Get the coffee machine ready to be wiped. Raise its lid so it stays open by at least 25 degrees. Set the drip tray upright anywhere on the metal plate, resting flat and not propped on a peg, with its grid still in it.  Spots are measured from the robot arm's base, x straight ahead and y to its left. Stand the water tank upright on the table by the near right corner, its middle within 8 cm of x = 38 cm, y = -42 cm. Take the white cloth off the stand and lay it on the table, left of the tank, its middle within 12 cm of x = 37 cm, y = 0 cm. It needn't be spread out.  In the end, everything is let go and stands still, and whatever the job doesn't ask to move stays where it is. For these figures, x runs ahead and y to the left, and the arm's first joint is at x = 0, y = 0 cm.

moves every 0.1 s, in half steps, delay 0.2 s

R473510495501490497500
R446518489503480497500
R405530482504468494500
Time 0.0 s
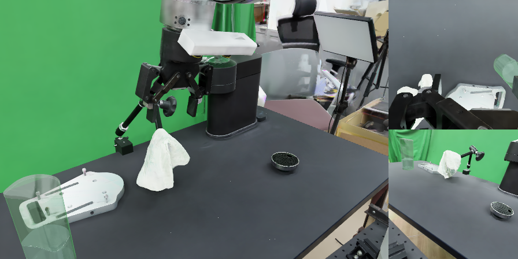C527 R490567384484599496422485440083e596476321

R376538479506458492500
R358544479507454489500
R350548482506452487500
R345548485504450488500
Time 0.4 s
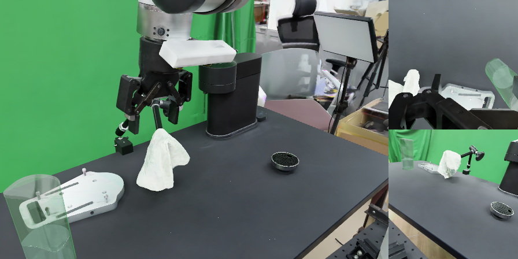C527 R477572379488599497433489427083e587475328

R343548486504450488500
R343546486505450490500
R344546484505450490500
R346546483504450488500
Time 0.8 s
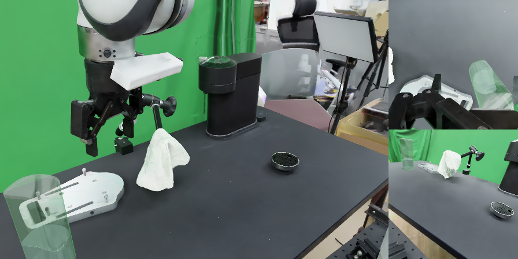C527 R457579375493600499452496412083e570478340

R348544482504450486500
R389530491501466489500
R429518501499480492500
R465504510500490494500
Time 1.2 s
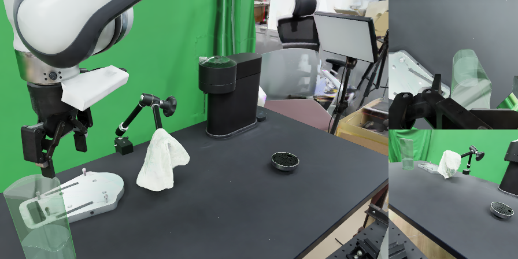C527 R437586371497600500473500404083e554484349

R487494511501494496500
R494488508502496495500
R499490504502496495500
R499494503
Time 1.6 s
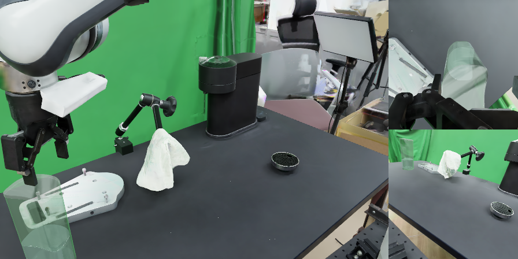C527 R433587372498600499476499403083e548488353

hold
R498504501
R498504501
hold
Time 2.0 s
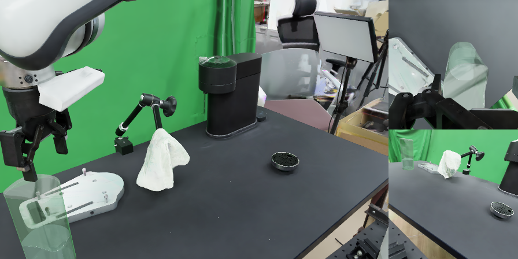C527 R433586372500600500477500403083e547489353

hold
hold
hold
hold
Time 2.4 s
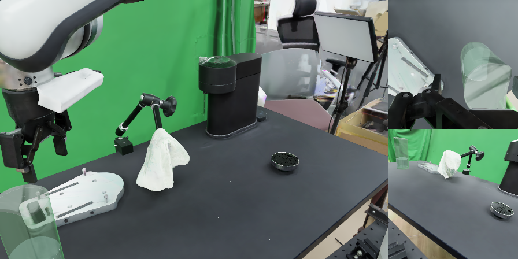C527 R432587372500600500477500403083e547489353

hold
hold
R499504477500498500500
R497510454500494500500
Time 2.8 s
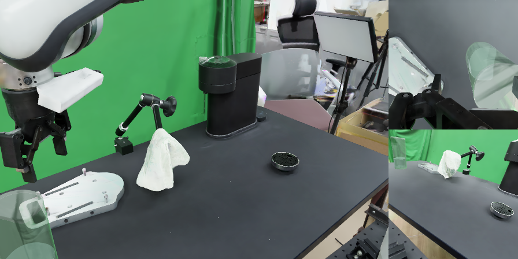C527 R432586372500600500478500403083e547489353

R494516432500492500500
R494524420500492500500
R497522442
R502518468
R502512493
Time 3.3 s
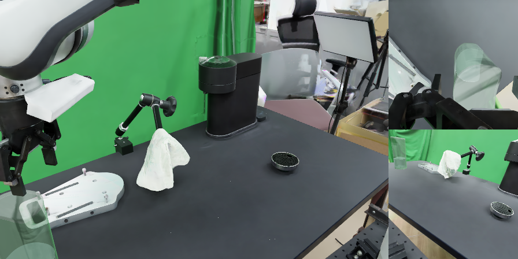C527 R431588361501600499484500401083e546489351

R503510503
R504508505
R504508505
R503508503
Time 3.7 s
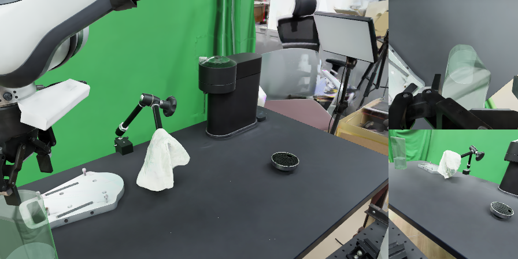C527 R431588359501600500484500401083e545490351

R501506504
hold
hold
R502496499
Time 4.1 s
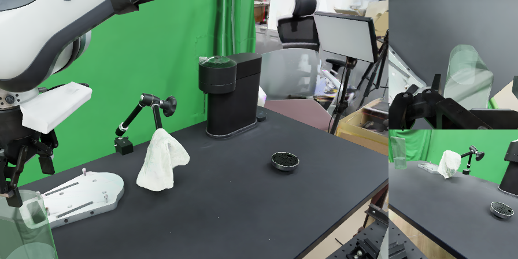C527 R431590360501600500482500402083e545490351

R504496499
R504496499
R504496499
R504496499
R502496499
hold
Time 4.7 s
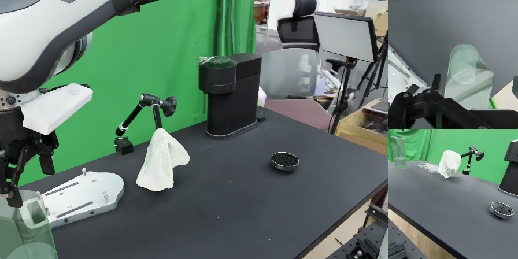C527 R431590360500600500482500402083e545489351

hold
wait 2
R500520500
R500538500
R497554499
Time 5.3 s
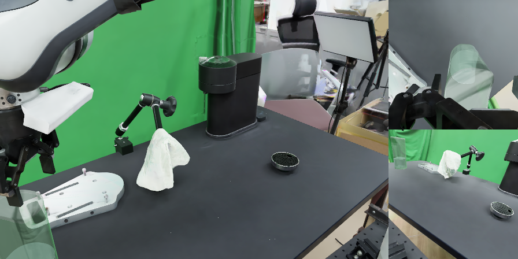C527 R431589360500600500482500402083e546489351

R496566499
R491572499
R490574501
R488572502
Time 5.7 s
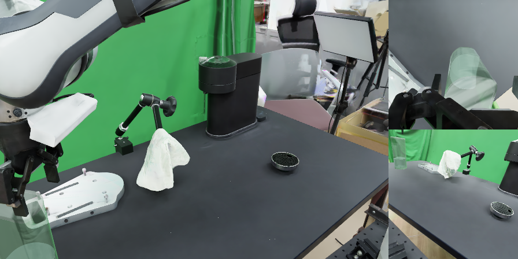C527 R432596360500600500482500402083e545490351

R487572505
R473552507
R462534511
R451516512
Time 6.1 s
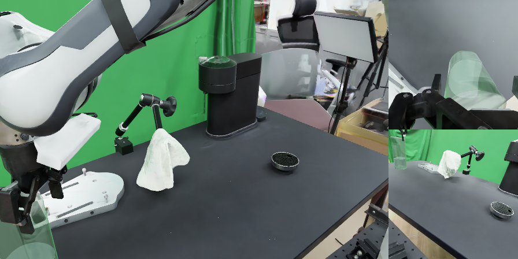C527 R432606360500600500482500402083e542492353

R441506514
R441504512
R446508510
R450510509
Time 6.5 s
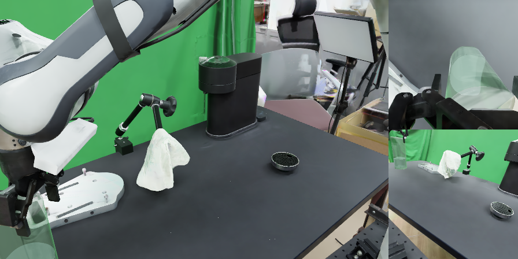C527 R428606361498600500482500402083e539495354

R453512510
R455512509
R455512511
R463512509
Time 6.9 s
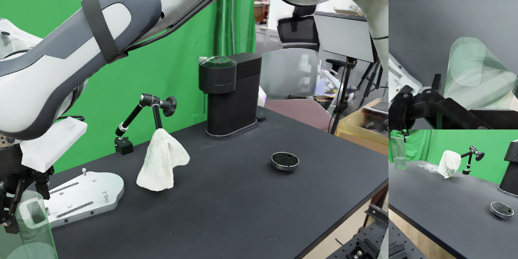C527 R423606362498600500482499402083e537497355

R473512507
R480512505
R484512503502498495500
R486510503502498495500
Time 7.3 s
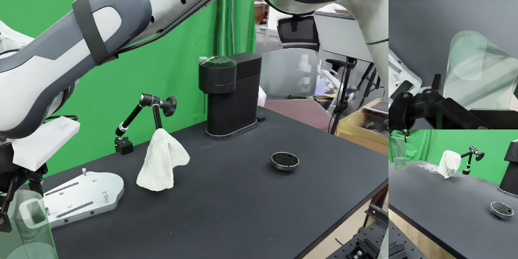C527 R420606363498600499482499402083e534500356

R486510503502498495500
R484508503
R485504505
R489500504
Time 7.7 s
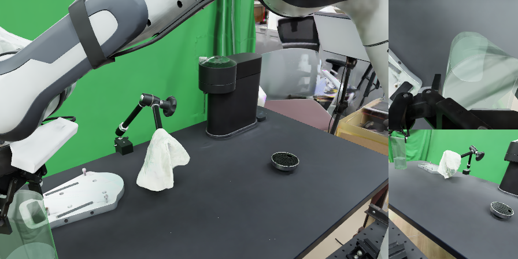C527 R420607362500600500483500401083e533501355

R493496504
R499496503
R503496501
R504498499
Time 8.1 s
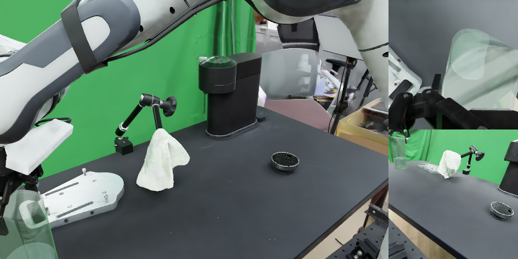C527 R418608363500600501483501402083e532503355

R504498499
R504498499
R504498499
R504498499
R504498499
R504498499
R504498499
R504498499
R504498499
R504498499
R504498499
R504498499
R504498499500500500460
R504500499500500500460
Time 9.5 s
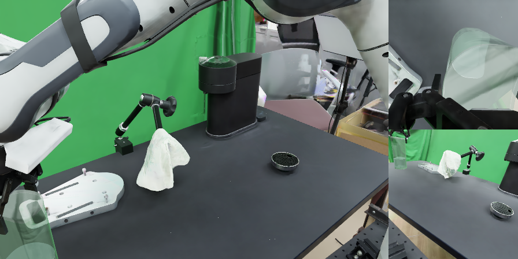C527 R418607363500600501483501401083e531503355

R504500499499500498460
R504500499497500499460
R504500499497500499460
R504500499497500499460
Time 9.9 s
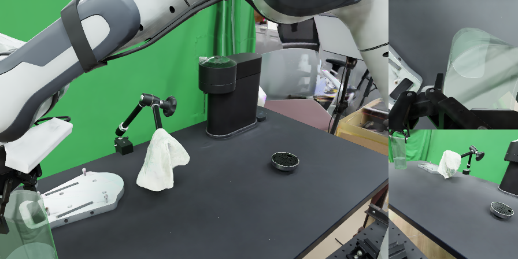C527 R418607363500600501483501401078e532502355

R504500499
R504500499
R504500499
hold
R502476499
R501452497
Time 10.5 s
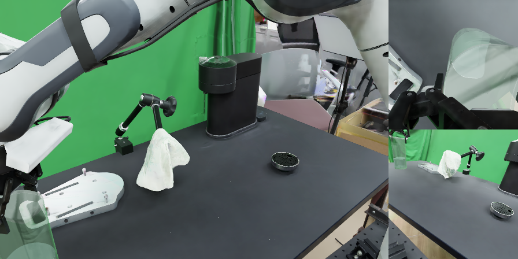C527 R418607363500600500483500401078e532502355

R497426499
R491402499
R485414501502502506490
R482436502502502506490
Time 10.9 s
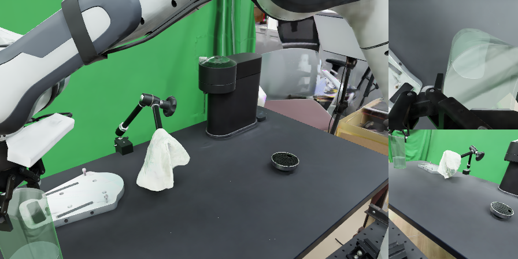C527 R421603363503600499483500401078e533501355

R478460503502502506490
R478478503
R476482504500502506490
R476482504500502506490
